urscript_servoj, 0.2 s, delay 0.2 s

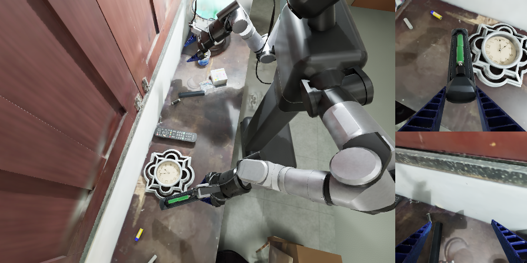R joints -11 -7 -6 -139 -14 86 -92, 446 -212 215, 83 14 -54, 15 -99 -2, 103. L joints 17 116 -19 -123 14 25 -21, 369 464 148, 63 13 -76, 23 -97 2, 49. Camera 381 541 964, 1 -39 -92, -100 -1 0
servoj([-0.1972, -0.1146, -0.1132, -2.4308, -0.2444, 1.5009, -1.6025]) # right
rq_move(0) # right
servoj([0.3019, 2.0311, -0.3393, -2.1431, 0.2359, 0.4400, -0.3622]) # left
rq_move(135) # left

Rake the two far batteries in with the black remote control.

servoj([0.7117, 2.1671, -0.0680, -1.7426, 0.3696, 0.0473, -0.3512]) # left
rq_move(164) # left
